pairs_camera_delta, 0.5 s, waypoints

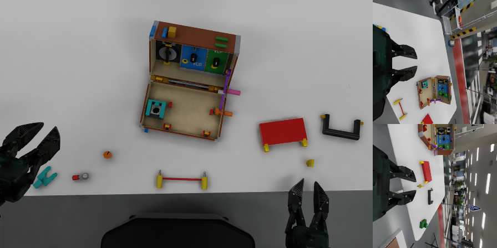R 307 151 804, 23 -85 48, 97 25 -2, 31. L -282 11 649, 19 -55 82, 96 28 -4, 27. Camera 843, 2 -17 -98

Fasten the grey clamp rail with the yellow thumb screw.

R: position x=+10 y=-39 z=+21 rotation rx=+0.0 ry=+0.1 rz=+0.7 grip=+1 | L: position x=+0 y=+0 z=+0 rotation rx=-0.1 ry=+0.0 rz=+0.0 grip=+1
